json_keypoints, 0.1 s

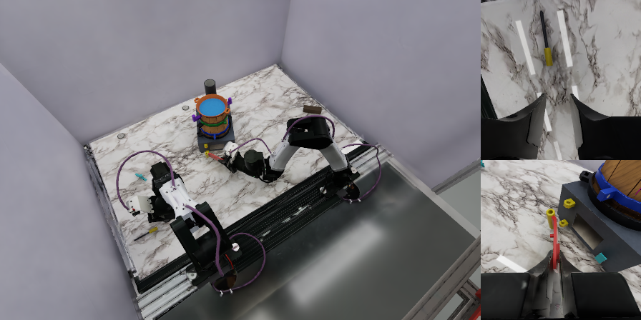R 342 76 44, 87 48 -14, 49 -85 19, 8. L 230 386 65, 12 58 -81, 99 -15 4, 38. Camera -183 311 940, 45 -29 -85, -54 -84 0
{"right": {"points": [238.0, 18.6, 60.0, 335.4, 87.4, 40.9, 349.2, 63.7, 46.3]}, "left": {"points": [215.7, 317.1, 162.3, 258.4, 381.9, 66.2, 201.3, 390.7, 64.2]}}

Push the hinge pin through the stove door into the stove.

{"right": {"points": [238.0, 18.6, 60.0, 337.4, 84.1, 41.7, 347.2, 67.1, 45.5]}, "left": {"points": [217.9, 327.4, 148.6, 252.5, 403.3, 57.6, 195.3, 407.5, 57.4]}}
